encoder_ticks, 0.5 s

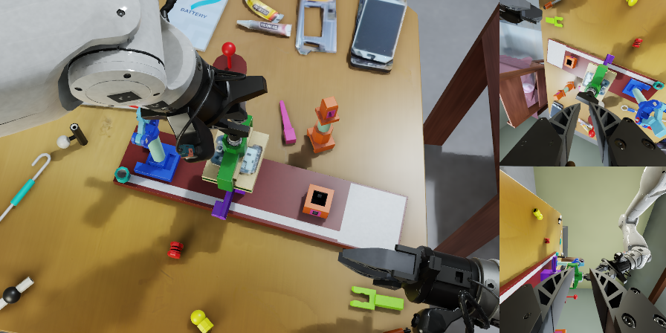R joints -10 -34 -59 -98 -47 -5 -68, 282 -68 159, 11 99 7, -7 -7 100, 25. L joints -18 -35 19 -115 7 -18 -56, 418 103 235, 24 -31 -92, -14 93 -35, 24. Camera 92 42 834, 40 4 -91, 11 -99 0
1938,1657,1382,936,1512,1992,1274,25,1849,1648,2266,745,2129,1840,1408,24

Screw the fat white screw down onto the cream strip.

1938,1657,1382,936,1512,1992,1274,26,1860,1547,2226,827,1968,2037,1260,25
